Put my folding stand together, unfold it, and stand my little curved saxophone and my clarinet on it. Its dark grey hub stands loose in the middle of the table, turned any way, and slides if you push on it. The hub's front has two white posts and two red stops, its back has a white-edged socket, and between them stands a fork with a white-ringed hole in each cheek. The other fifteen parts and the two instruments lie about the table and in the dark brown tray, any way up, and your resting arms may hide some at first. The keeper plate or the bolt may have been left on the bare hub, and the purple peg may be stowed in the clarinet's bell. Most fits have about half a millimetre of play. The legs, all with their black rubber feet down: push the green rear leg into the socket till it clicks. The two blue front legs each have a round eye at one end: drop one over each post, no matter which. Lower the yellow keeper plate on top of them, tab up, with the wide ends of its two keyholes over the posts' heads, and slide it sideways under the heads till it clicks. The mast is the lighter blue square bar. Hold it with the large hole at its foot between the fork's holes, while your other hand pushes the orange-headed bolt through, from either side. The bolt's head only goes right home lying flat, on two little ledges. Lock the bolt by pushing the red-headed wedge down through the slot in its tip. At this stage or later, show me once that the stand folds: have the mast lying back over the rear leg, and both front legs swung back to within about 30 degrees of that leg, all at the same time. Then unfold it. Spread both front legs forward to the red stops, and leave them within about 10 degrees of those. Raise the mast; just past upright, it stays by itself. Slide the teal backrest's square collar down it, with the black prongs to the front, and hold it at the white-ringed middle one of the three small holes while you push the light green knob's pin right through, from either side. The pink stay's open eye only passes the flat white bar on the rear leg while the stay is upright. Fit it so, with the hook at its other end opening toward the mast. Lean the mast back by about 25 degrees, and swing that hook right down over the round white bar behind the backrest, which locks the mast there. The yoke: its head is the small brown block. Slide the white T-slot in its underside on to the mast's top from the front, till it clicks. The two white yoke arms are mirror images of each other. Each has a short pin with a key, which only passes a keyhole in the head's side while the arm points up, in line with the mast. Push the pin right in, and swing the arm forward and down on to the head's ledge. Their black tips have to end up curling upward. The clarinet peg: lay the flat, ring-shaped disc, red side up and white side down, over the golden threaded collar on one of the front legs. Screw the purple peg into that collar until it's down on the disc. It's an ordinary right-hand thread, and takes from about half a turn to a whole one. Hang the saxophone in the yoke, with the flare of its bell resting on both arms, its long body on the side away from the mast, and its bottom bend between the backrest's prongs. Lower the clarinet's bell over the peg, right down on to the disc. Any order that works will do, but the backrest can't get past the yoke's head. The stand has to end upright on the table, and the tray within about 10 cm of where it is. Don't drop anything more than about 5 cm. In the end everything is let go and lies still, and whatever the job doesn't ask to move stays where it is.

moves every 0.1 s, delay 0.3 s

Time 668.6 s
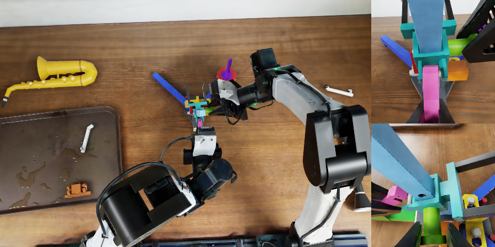C569 R516701335418556494491499600023 L510708325495526596600501505010

L502507503
L502506502
L502506502
L502506502
L502506502
